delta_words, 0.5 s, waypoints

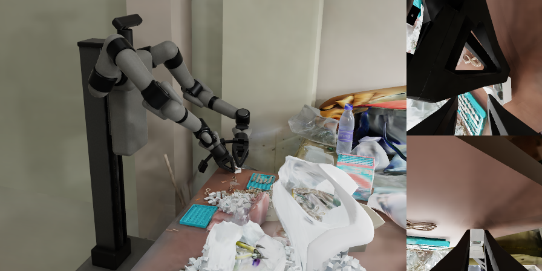R 119 802 1788, 56 82 11, -18 -1 98, 14. L 149 774 1789, -10 57 -82, 6 82 57, 30. Camera 819, 0 34 94, 100 0 0

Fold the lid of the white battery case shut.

R close 1 L right 2 down 7 away 4 tipaway 1 close 1
